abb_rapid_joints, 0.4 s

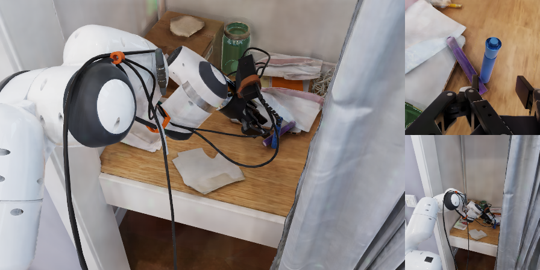R joints 27 52 -26 -87 -43 148 -76, 782 -2 90, 41 -58 -71, -81 -59 1, 49. Camera 59 -275 877, 56 37 -74, 55 -83 0
MoveAbsJ [27.4,52.3,-25.6,-87.0,-43.3,147.5,-76.1], vmax, fine, tool0;
g_MoveTo 49.0;

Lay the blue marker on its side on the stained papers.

MoveAbsJ [24.1,57.5,-24.6,-81.1,-42.8,148.4,-77.3], vmax, fine, tool0;
g_MoveTo 48.7;
